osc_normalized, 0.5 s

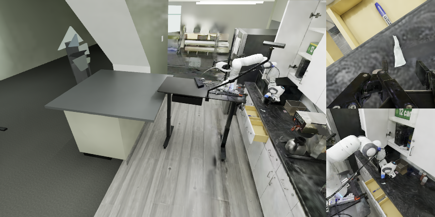R 532 29 91, -25 14 -96, 50 87 0, 47. Camera -323 -2318 1355, -24 81 -54, 96 28 0

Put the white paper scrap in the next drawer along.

[-0.001, 0.003, -0.002, 0.005, -0.005, 0.006, -0.07]
